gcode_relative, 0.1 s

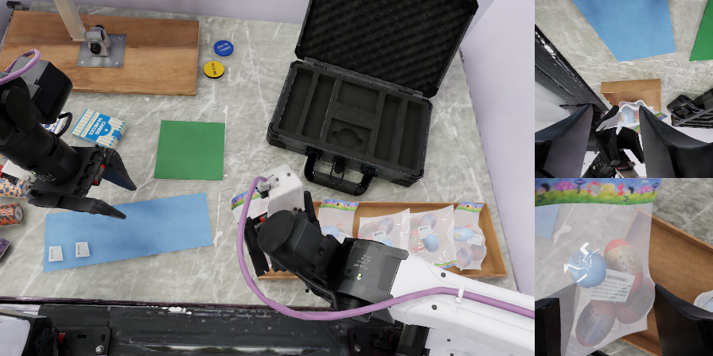R 180 -62 86, 61 34 -71, 47 -88 -2, 68. L 217 185 147, -9 -29 -95, 98 -21 -3, 46. Camera 13 4 707, 41 -9 -91, 0 -100 9

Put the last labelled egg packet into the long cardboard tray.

T1 G91 G1 X-1.8 Y-5.2 Z-1.0 A-0.4 B0.0 C-4.1 S61.5
T2 G91 G1 X-2.3 Y8.8 Z-3.5 A1.0 B-0.3 C1.1 S46.6
